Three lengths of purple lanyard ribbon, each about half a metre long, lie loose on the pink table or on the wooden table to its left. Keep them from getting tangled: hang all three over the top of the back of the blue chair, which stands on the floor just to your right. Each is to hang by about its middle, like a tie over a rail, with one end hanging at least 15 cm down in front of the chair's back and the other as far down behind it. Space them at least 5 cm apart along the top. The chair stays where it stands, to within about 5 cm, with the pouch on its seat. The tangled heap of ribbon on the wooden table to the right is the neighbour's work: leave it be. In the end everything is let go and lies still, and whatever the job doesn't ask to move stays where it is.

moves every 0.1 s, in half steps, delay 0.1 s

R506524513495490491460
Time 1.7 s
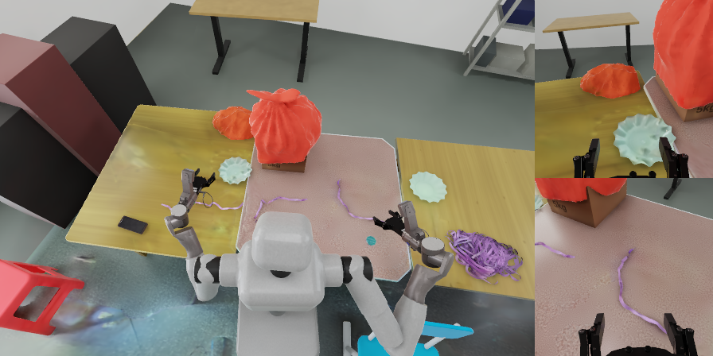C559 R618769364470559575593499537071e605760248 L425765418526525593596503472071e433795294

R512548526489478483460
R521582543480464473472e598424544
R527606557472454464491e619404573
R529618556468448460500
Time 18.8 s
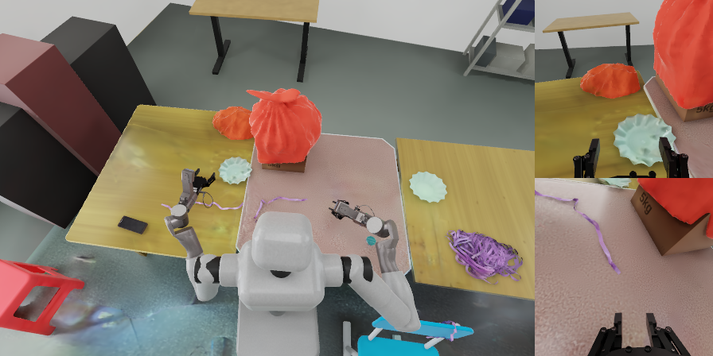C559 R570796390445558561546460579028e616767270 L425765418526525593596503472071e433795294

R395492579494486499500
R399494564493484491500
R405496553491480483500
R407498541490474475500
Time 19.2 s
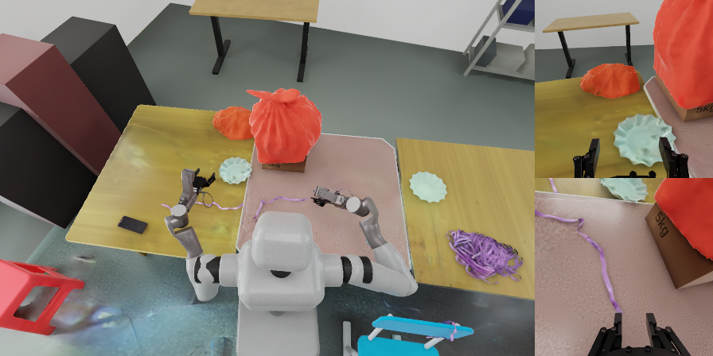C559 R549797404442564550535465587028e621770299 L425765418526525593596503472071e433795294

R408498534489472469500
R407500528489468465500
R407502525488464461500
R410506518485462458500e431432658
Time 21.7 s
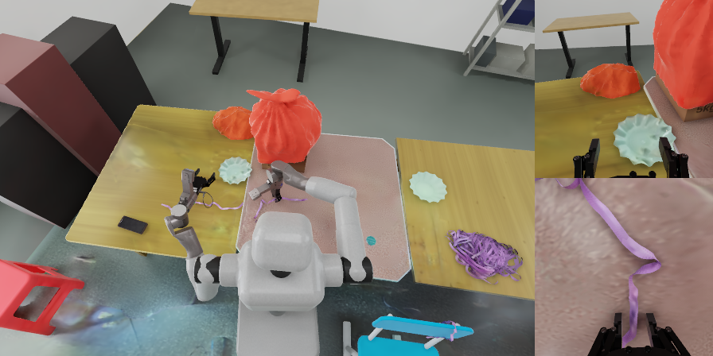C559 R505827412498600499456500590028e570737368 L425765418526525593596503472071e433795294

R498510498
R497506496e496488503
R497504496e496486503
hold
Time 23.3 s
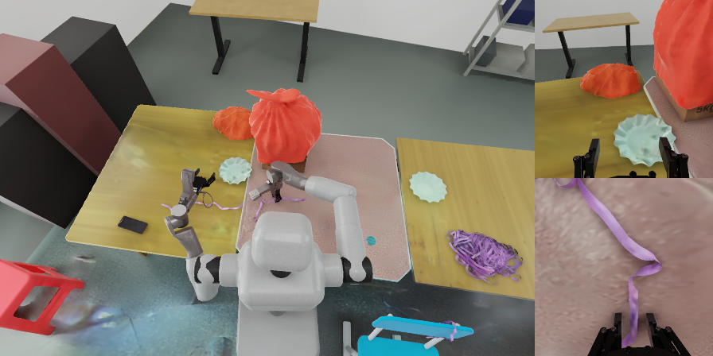C559 R505828412497600499456500590027e569736369 L425765418526525593596503472071e433795294

R500506498500500500486
R500506498500500500492
R502506498500500500492
R502506498500500500495e496488503
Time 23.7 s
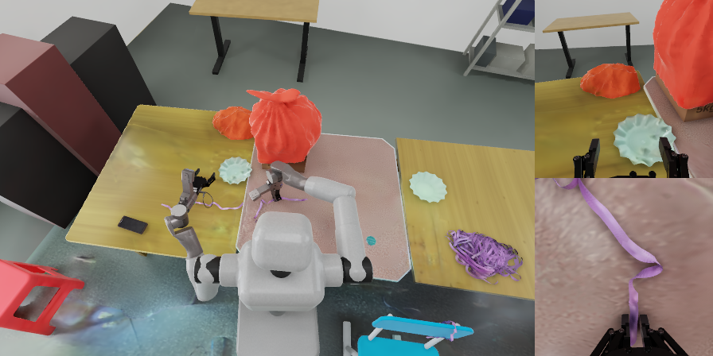C559 R504829412497600499455500589011e568736369 L425765418526525593596503472071e433795294

R502506498500500500491e496486503
R502506502500498500494
R500504502
hold
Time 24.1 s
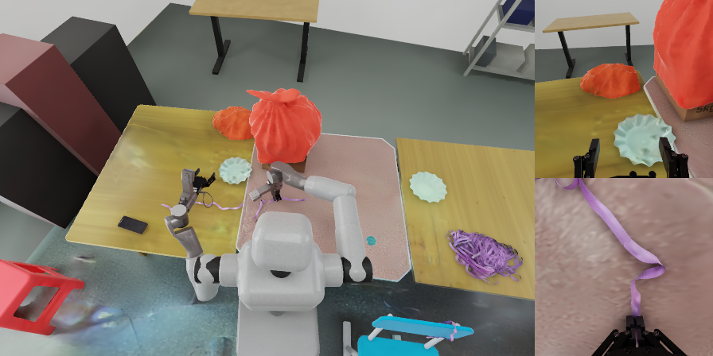C559 R504829412497600499455500589002e568734369 L425765418526525593596503472071e433795294

hold
R502504498
R502504498
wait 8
R502476500
R502448500
R499434504501498506498
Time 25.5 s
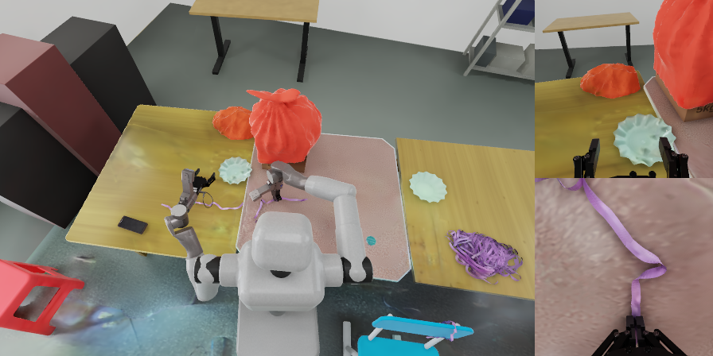C559 R505827411497600498455500589002e569733369 L425765418526525593596503472071e433795294

R493434505502498512498
R494452503500496516498
R492466501501494520498
R494476501501494522498
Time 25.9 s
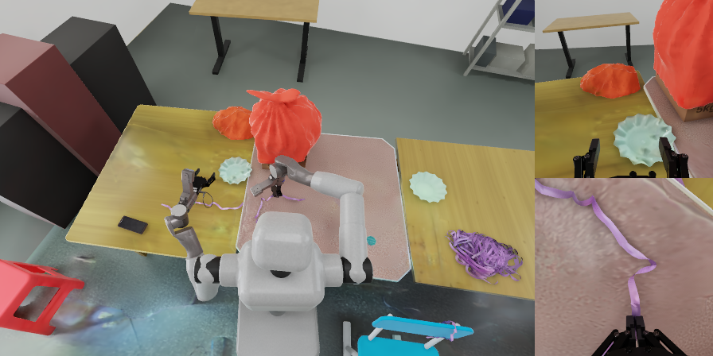C559 R504816412488599499453496588002e576728369 L425765418526525593596503472071e433795294

R494480501499492522498e540490494
R494484501500494524498e537494492
R499484504501494522498
R496486501499492522498
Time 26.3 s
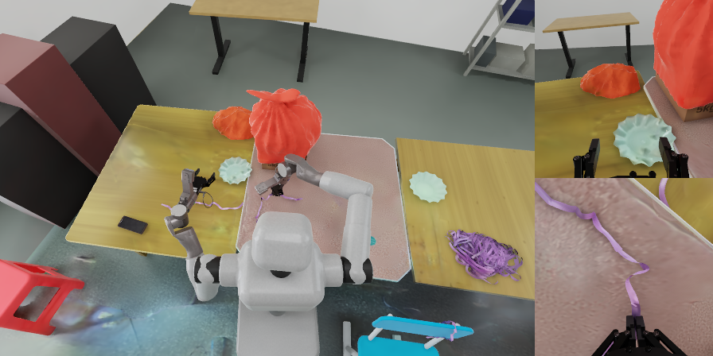C559 R502813412472596498450487585002e584728367 L425765418526525593596503472071e433795294

R492488499500492524498
R494490499500494526498
R494490501500494526498
R494490501500494526498
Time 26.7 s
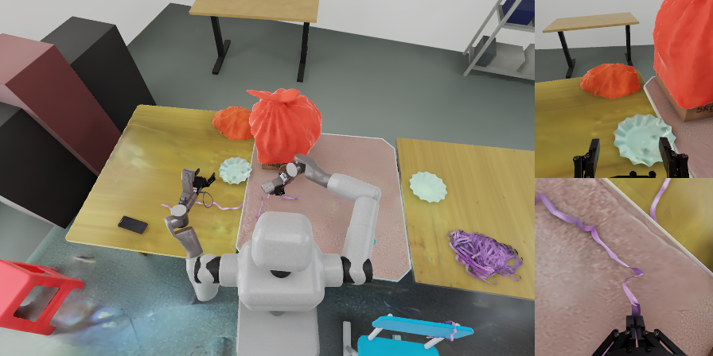C559 R500811412456590496448477582002e591731365 L425765418526525593596503472071e433795294

R494490501500494526498
R496492501500494524498
R494494503500494524498
R494494503500494526498
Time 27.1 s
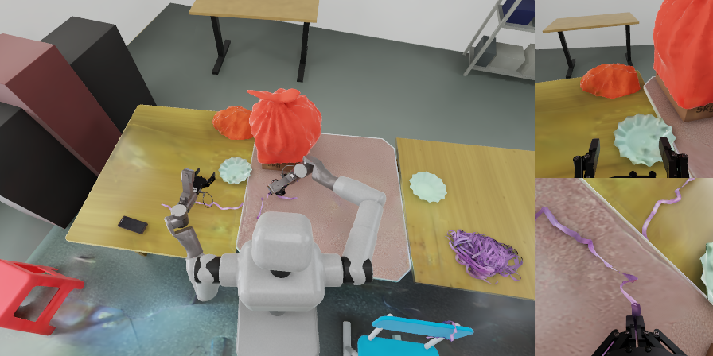C559 R499809411440580494448467579002e596735363 L425765418526525593596503472071e433795294

R497494505500494526498e512538486
R499494504500494524498e508538487
R498494502500494524498
R500494502500494524498
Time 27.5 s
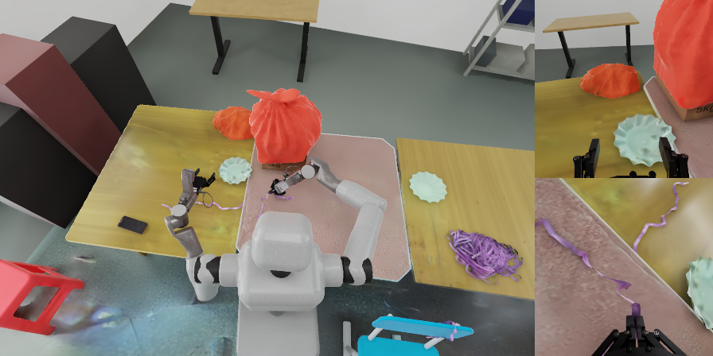C559 R497807411427567490450457576002e597741360 L425765418526525593596503472071e433795294

R503494504500496526498
R507492503502496526498
R510492500502496524498
R514490500502496524498
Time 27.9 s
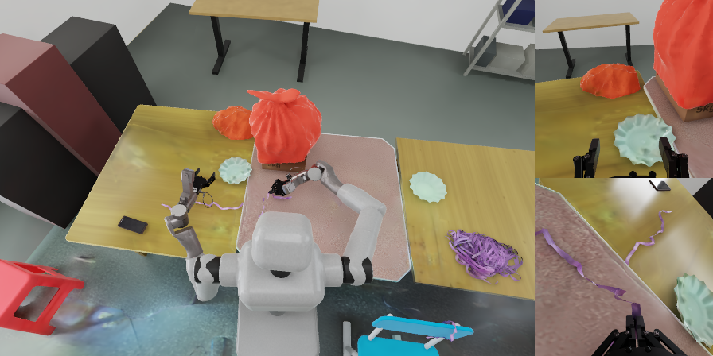C559 R497806411416553486456448573002e598746358 L425765418526525593596503472071e433795294

R518490499502498524498
R526488500502498524498
R532486497502498526498
R544484495504500526498e520532473
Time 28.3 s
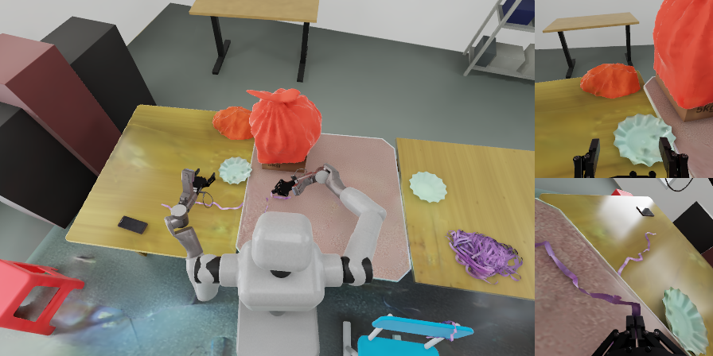C559 R501802409408536484464439570002e599751356 L425765418526525593596503472071e433795294

R551482492506502523498e527534465
R569476489508506523498
R583472485508506523498
R581474485506506515498
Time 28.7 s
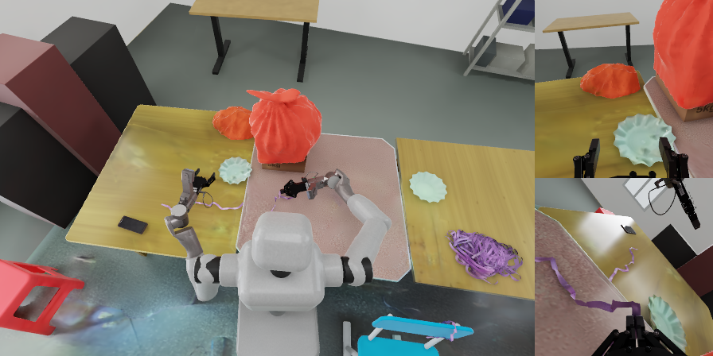C559 R512798407403520487476430568002e605756349 L425765418526525593596503472071e433795294

R569478487507506509498e541512453
R553480490507506507498e532516457
R545486491503506508498
R543486491503504506498
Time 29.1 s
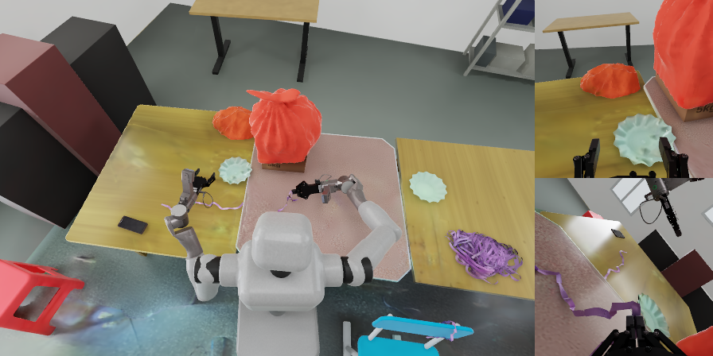C559 R525794405401513491484426566002e613757341 L425765418526525593596503472071e433795294

R545484491504504501498
R551482490507506503498
R557482489507508503498
R569478487505512503498
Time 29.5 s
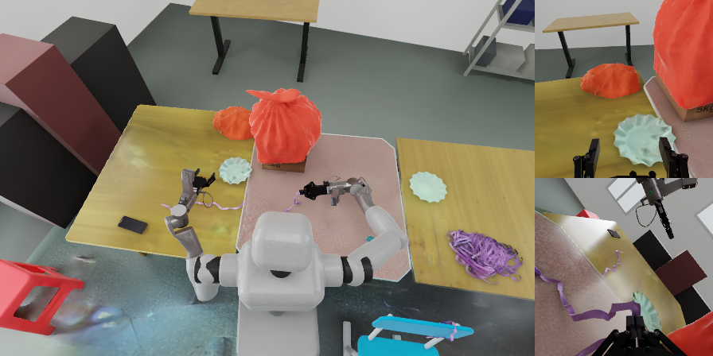C559 R534790402401512495488424564002e618758334 L425765418526525593596503472071e433795294

R578476484506510501498
R600472478508514499498
R614466476508518499498
R625464471507522495498
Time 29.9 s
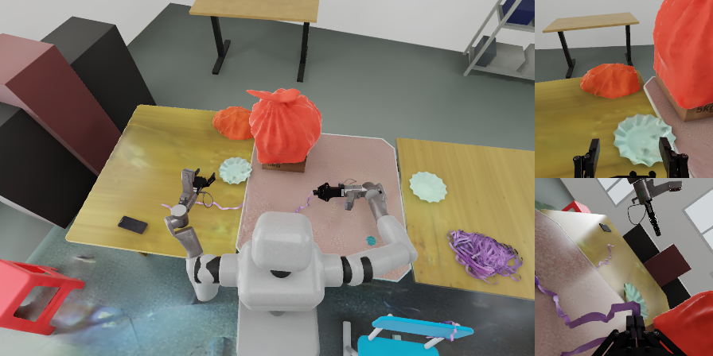C559 R552784399401511504494421561002e625759321 L425765418526525593596503472071e433795294

R624464467507524495498
R616464464505522495498
R603468462503522495498
R588472464501522496498
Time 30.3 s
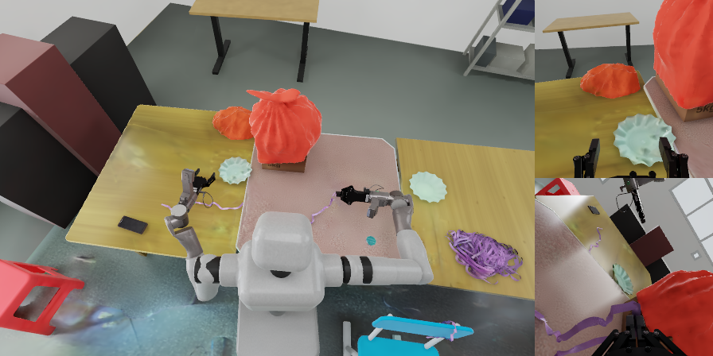C559 R576776393403512521502418557002e632754303 L425765418526525593596503472071e433795294

R575476464499520496498
R556482469499514496498
R543486475499512496498
R535486478499510496498
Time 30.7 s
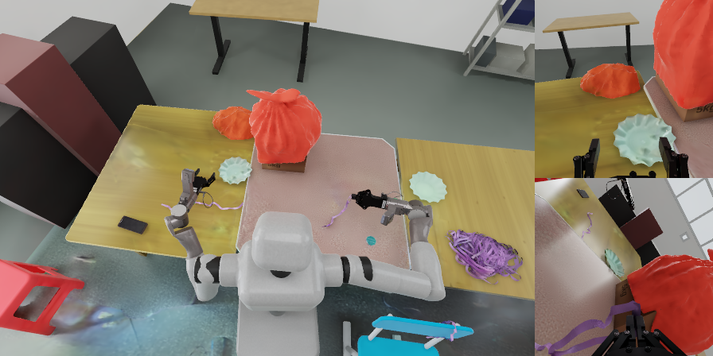C559 R590770387407514534508418556002e634749290 L425765418526525593596503472071e433795294

R531488481500510498498
R528486484500510498498
R528486482500510498498e496488464
R529482481500512498498e496484462
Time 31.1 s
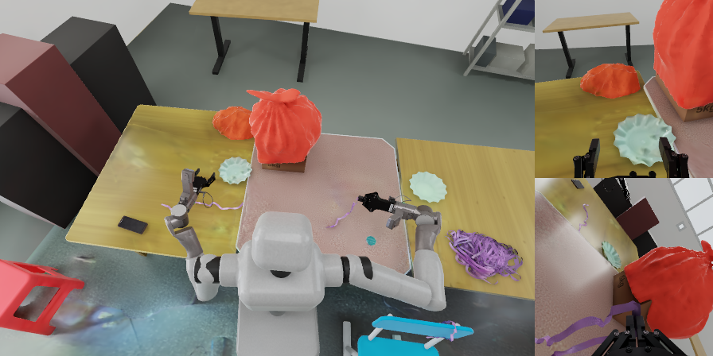C559 R596767383410516540511418556002e633749282 L425765418526525593596503472071e433795294

R529486477497512496498
R529484477497512496498
R529482477497512496498
R529480475500514498498e489486457
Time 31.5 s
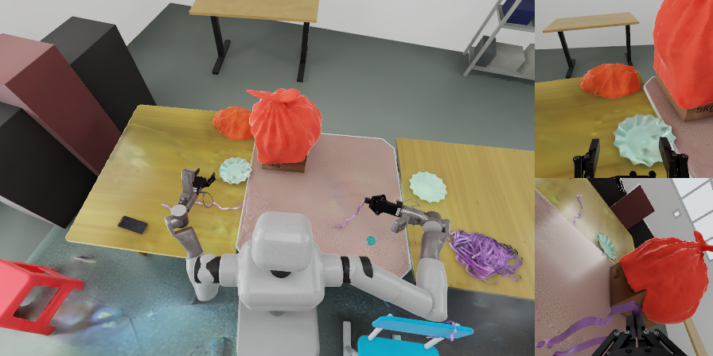C559 R601764379414518547514418556002e631748275 L425765418526525593596503472071e433795294

R529480475500514498498e489480455
R515494481497508496498
R505498493
hold
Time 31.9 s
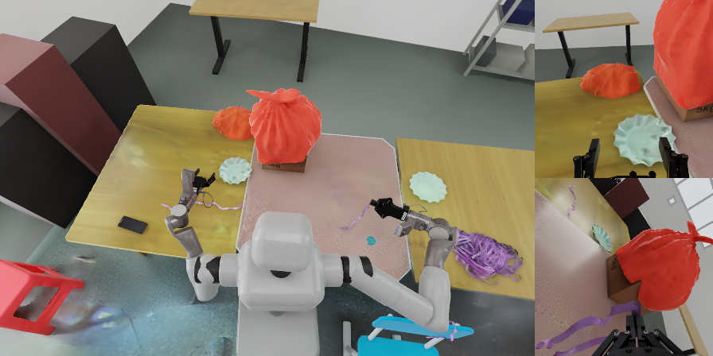C559 R605761376418519553517419556002e629746268 L425765418526525593596503472071e433795294

hold
hold
R514488488500506498498
R525480476497514496498
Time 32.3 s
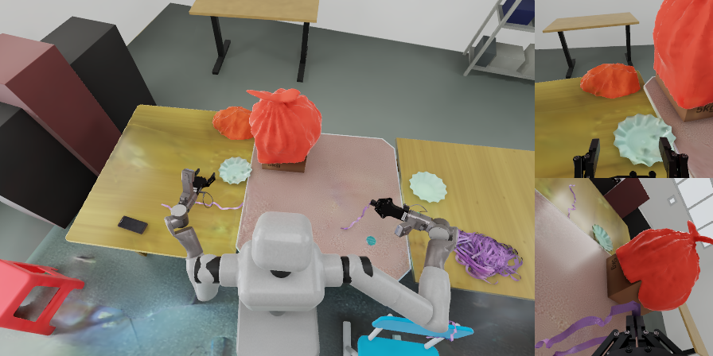C559 R606760375418520554517419556002e628746267 L425765418526525593596503472071e433795294

R534468458495524497498
R536460446493528495498e457468418
R537444423487542492498e426452386
R536436403480552491498
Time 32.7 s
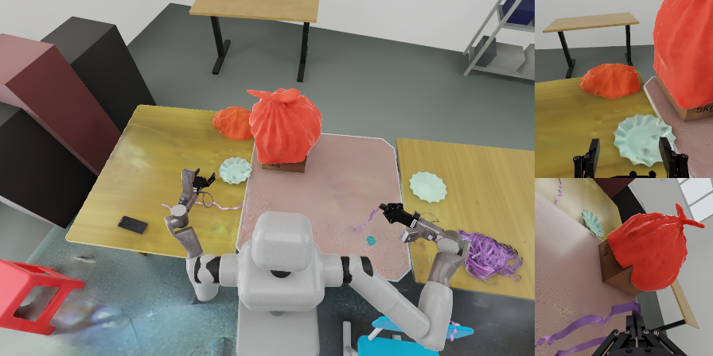C559 R612752367430524567526421555002e619744253 L425765418526525593596503472071e433795294

R531432388480556491498
R527434385478558491498
R532450382478556491498
R540464380480552491498e361488455
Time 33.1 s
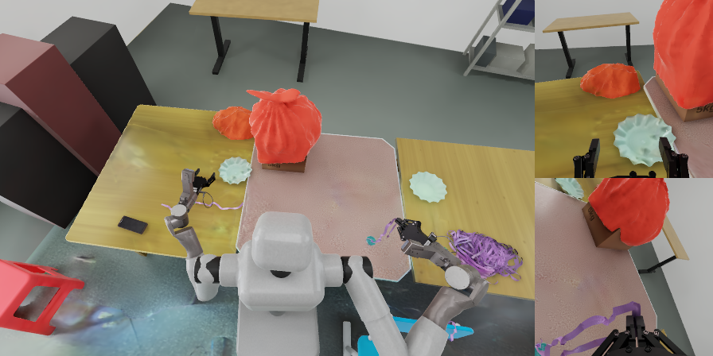C559 R619739345463538585545428552002e594736232 L425765418526525593596503472071e433795294

R545480396485544492498e395508478
R543488412491536493498
R546504420491530495498
R553514421491526497498
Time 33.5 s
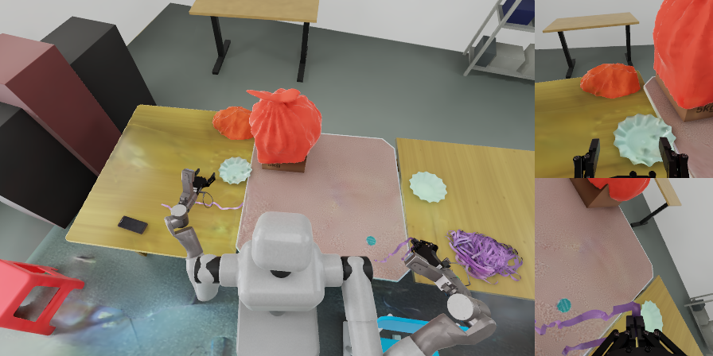C559 R628736324491548587556430545002e573735226 L425765418526525593596503472071e433795294

R558530420494522499498e467502499
R566542419495522497498
R575560420496518499498
R581570421498514500498
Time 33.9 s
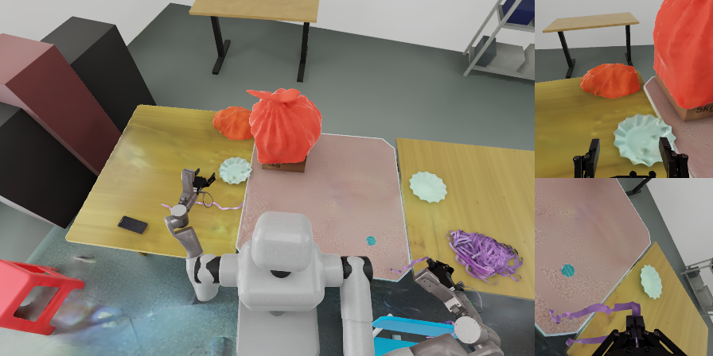C559 R640743308506553585561431539002e566735226 L425765418526525593596503472071e433795294

R583576420500514502498
R581578423500514500498
R575572420498512500498
R566566415498512500498e526490500
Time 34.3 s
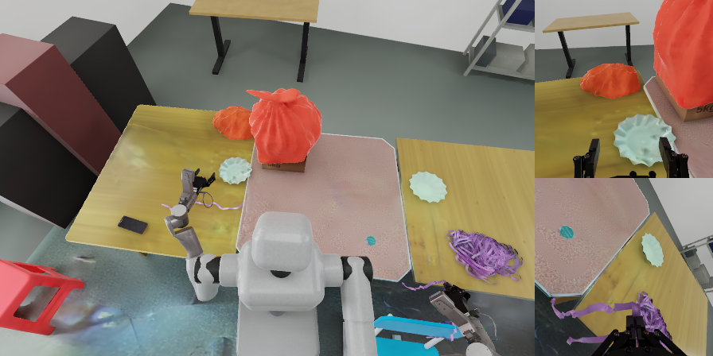C559 R657758291515554583564431534002e570737226 L425765418526525593596503472071e433795294

R551556411494514499498e514482498
R537544411491514497498
R519526412491512495498
R507518412489512496498
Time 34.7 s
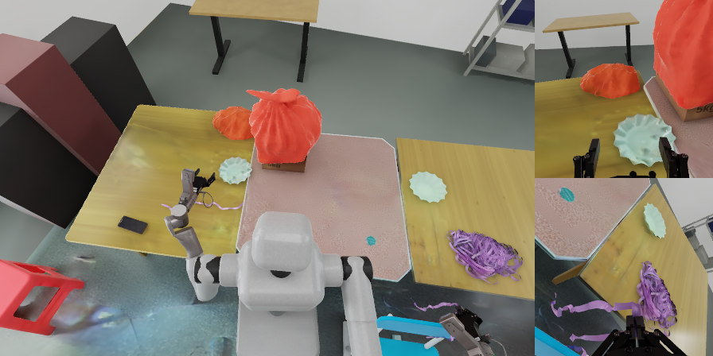C559 R667768274523557579565431531002e572736226 L425765418526525593596503472071e433795294

R500512407487514496498e477472493
R498506405487514494498e475468494
R492530410488518502498
R492550420491522507498
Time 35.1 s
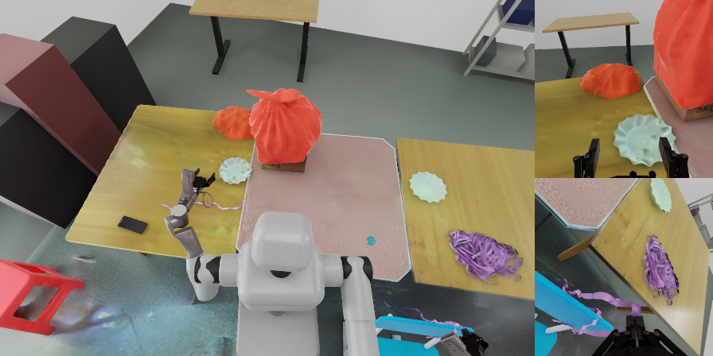C559 R667771255532563571566431531002e569733225 L425765418526525593596503472071e433795294

R492576463497522517498
R494592501501522522498
R494596525506518523498
R492596528508518525498e503520504
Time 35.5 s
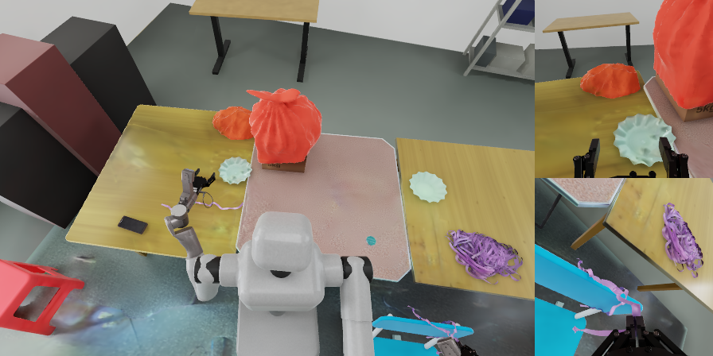C559 R666786249535569563578441521002e566737226 L425765418526525593596503472071e433795294

R492596524506518525498e509516503
R491598518504516526498
R494588513506514523498
R495584505505514521498
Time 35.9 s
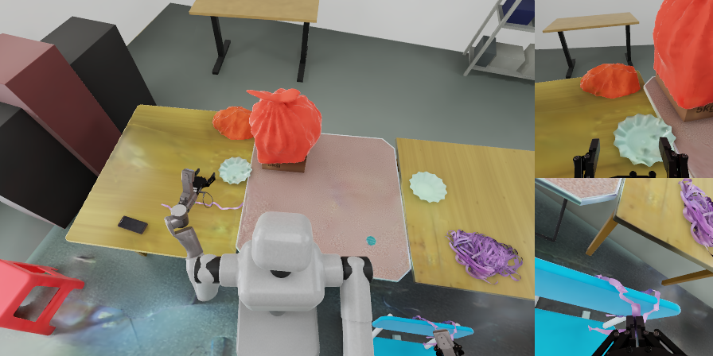C559 R665805252531572562589455508002e568741227 L425765418526525593596503472071e433795294

R497580496505514519498
R497580492505514517498e530516508
R496580488503514518498e533512507
R494580485503512520498
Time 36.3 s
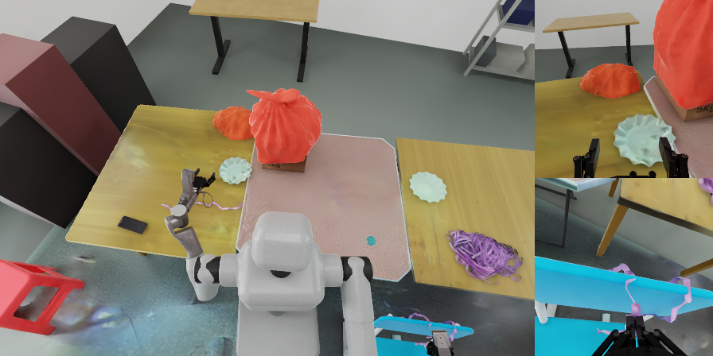C559 R664821251528574561595468497002e573746229 L425765418526525593596503472071e433795294

R498564488504510516498
R497554492502508512498
R498528498501504506498
R498510502e510494500
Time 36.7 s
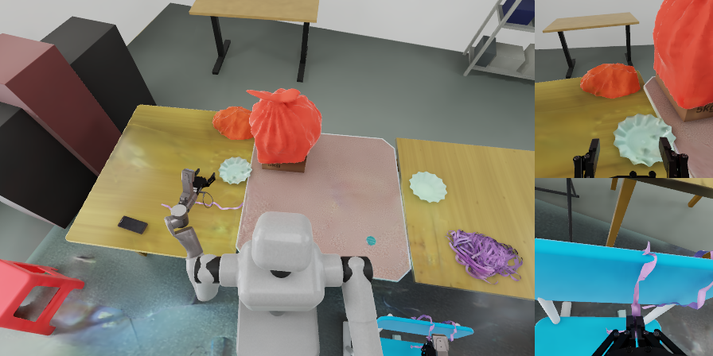C559 R664833248524576560597477490002e578750231 L425765418526525593596503472071e433795294

Re508492499
R497502496
hold
hold
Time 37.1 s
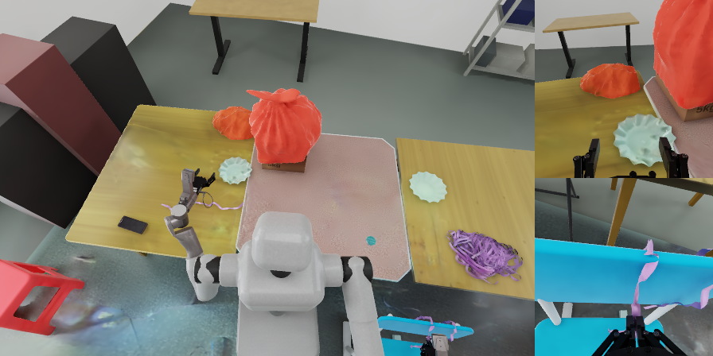C559 R664834249524576560597478489002e579749231 L425765418526525593596503472071e433795294

hold
hold
hold
hold
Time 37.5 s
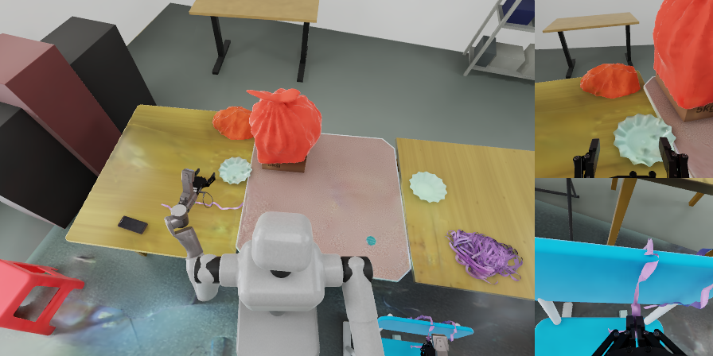C559 R664834248524576560597478489002e579749231 L425765418526525593596503472071e433795294

hold
hold
hold
hold
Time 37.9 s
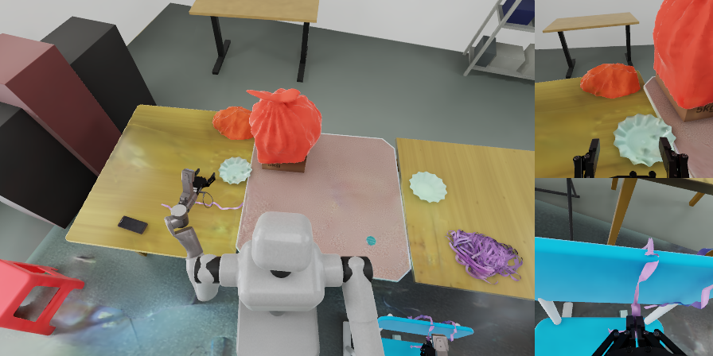C559 R663834248524576560597478489002e579749231 L425765418526525593596503472071e433795294

hold
hold
R500500500500500500527
R500500500500500500527
R500500500500500500520
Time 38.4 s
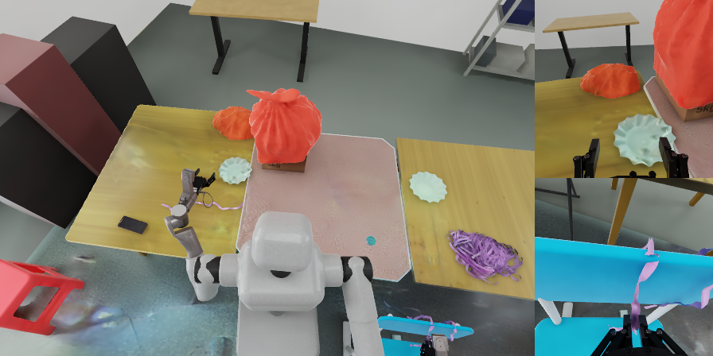C559 R663834248524576560597478489017e579749231 L425765418526525593596503472071e433795294

hold
hold
hold
hold
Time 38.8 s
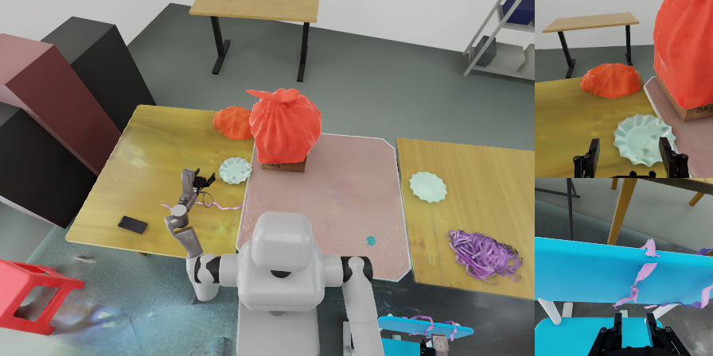C559 R663834248524576560597478489028e579749231 L425765418526525593596503472071e433795294

hold
hold
hold
hold
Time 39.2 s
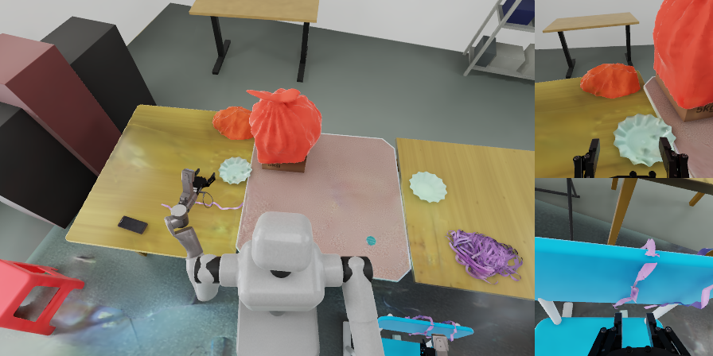C559 R663834248524576560597478489028e579749231 L425765418526525593596503472071e433795294

R502472500499494494525
R504442497498490486525
R507402493496484474515
R506378489493478469500
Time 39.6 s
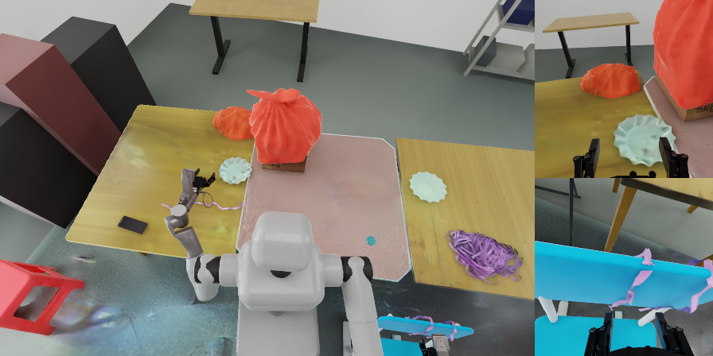C559 R664826249525575561596471496051e576746229 L425765418526525593596503472071e433795294

R495372507495474470500
R484376527498470474500
R461410561504468487500
R445440587510468498500
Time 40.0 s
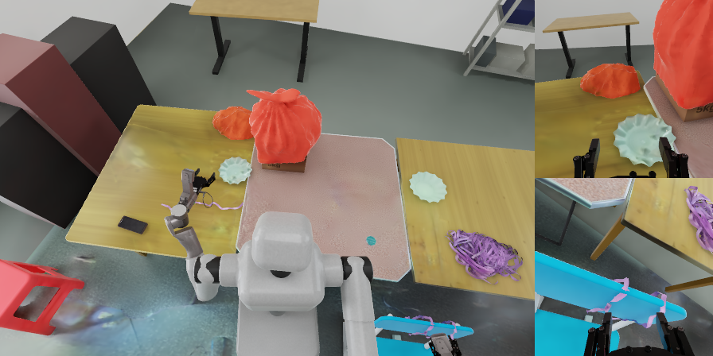C559 R661802253526570566588454514053e569736226 L425765418526525593596503472071e433795294

R433470605513470508500
R430488610512474514500
R426502613513476518500
R426508611513478518500
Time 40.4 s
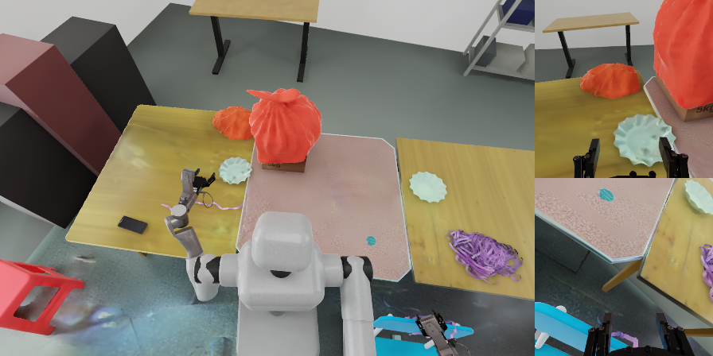C559 R648796275508565576586457528053e567733225 L425765418526525593596503472071e433795294

R424510611513478520500
R422508611514478522500e520498501
R418504608513476520500e526494500
R415502602511476521500
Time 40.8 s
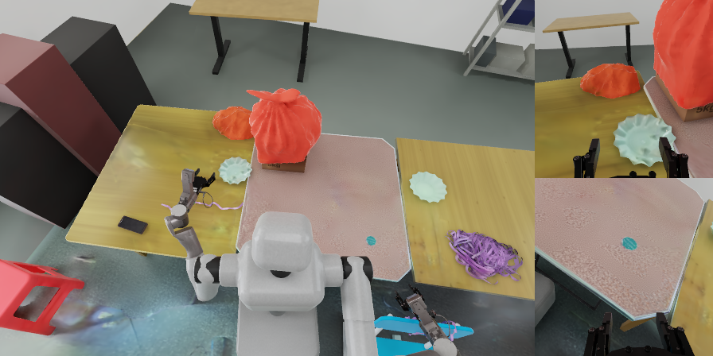C559 R632798297486556581586467538053e569734226 L425765418526525593596503472071e433795294

R410498599511476521500
R406492600513476520500
R401486594513476520500
R399484591511476521500e531510505
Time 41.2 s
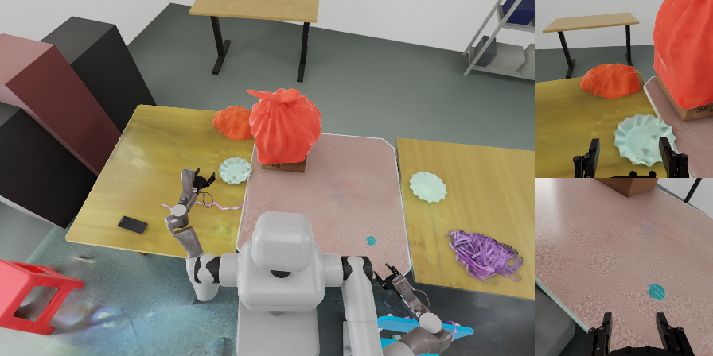C559 R614797317464546581583476550053e573736226 L425765418526525593596503472071e433794294

R395480583509478521500e531508505 L513514508491506507460
R390476576509476519500 L528526514480512515460
R390472574509476519500 L550546521470522527472
R388470574509476519500 L563560525463530538490
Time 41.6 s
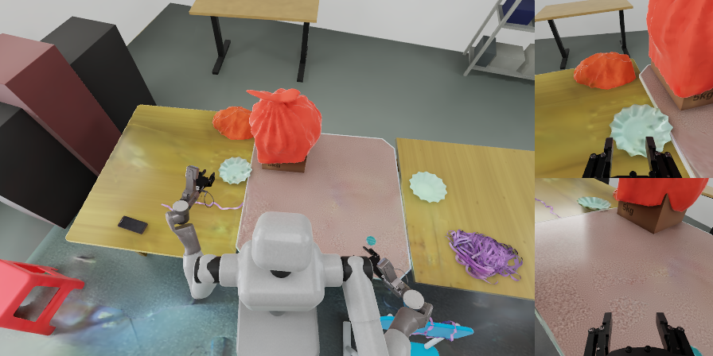C559 R592793333446535576577484562053e579739228 L429770420529536588594507466035e425792297

R388470572509476517500 L568574522462534542500
R388468572509474517500 L568578518464536544500
R390468574507474517500 L557578503462538542500
R390468576507474517500 L547574489464540540500
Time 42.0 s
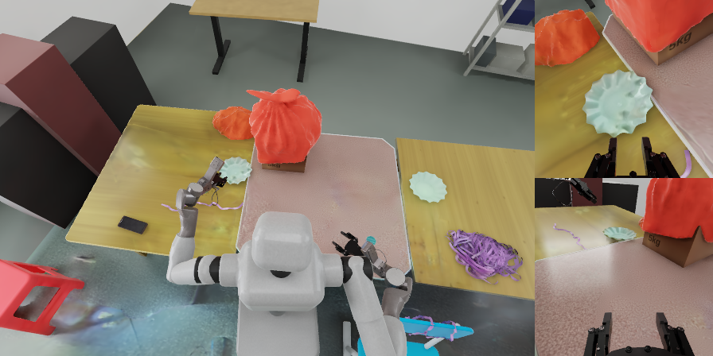C559 R570788348429523567567491574053e588748233 L443785423534567566578520440029e405779310

R391466578506472515500 L528568473466540540500
R393466579506472513500e586574596 L520566460464542540500
R393460577506476511500e575570604 L508560450465542538500e463406560
R394460571503478508500 L502554445467542535500e476416554
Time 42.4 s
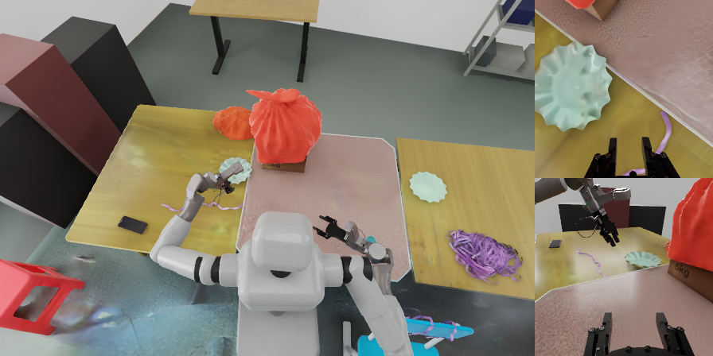C559 R548782363417513553553496584053e603762248 L450800415528590535550517415029e395762324

R393454567501484506500 L494546450472536531500
R393448565501488504500 L498536460477530524500
R399446556502490502500 L497528468481524519500
R410448548504492499500 L496524474485520519500
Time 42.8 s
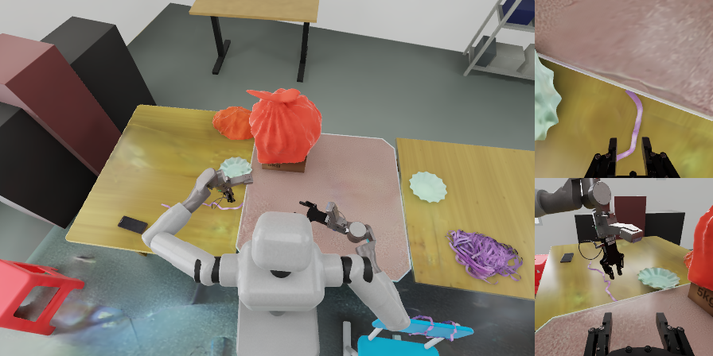C559 R527775377411511545545500589053e610774270 L451810405515598510524506403029e392748333

R434458534 L497516482488514514500
R455468525502496502500 L500512486491512509500
R478484514 L497504494497506505500
R493492507
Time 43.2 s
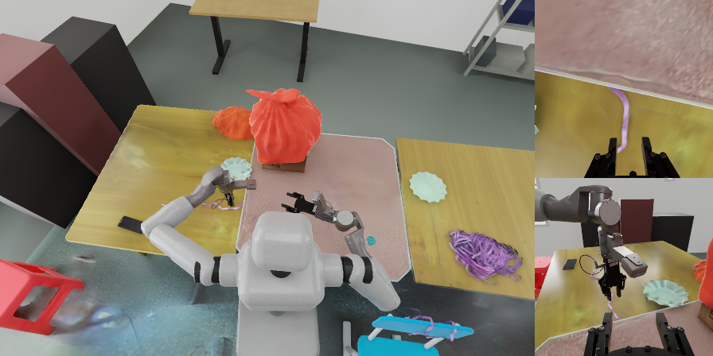C559 R515769383410511541542499591053e609781284 L451813401507600501514500401029e393740339

hold
hold
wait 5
L499540504
L497580507
